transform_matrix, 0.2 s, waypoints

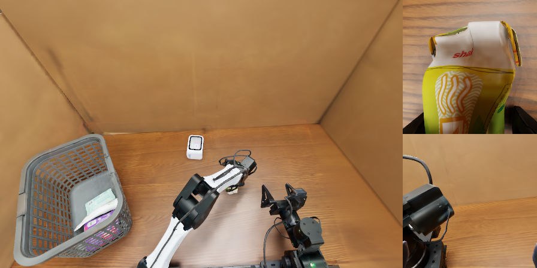R 245 -232 206, 100 9 -2, 9 -98 -18, 100. L 375 -90 18, 37 6 -93, 9 -100 -3, 58. Camera -40 59 851, 67 -2 -74, -5 -100 -2
right matrix: 0.033 0.086 0.996 0.245 -0.175 -0.980 0.091 -0.232 0.984 -0.177 -0.017 0.206; gripper: 0.100
left matrix: 0.925 0.091 0.369 0.375 0.073 -0.995 0.063 -0.090 0.373 -0.032 -0.927 0.018; gripper: 0.058

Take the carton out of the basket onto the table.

right matrix: 0.032 0.087 0.996 0.245 -0.175 -0.980 0.091 -0.232 0.984 -0.177 -0.016 0.207
left matrix: 0.922 0.094 0.376 0.375 0.081 -0.995 0.050 -0.089 0.379 -0.016 -0.925 0.053
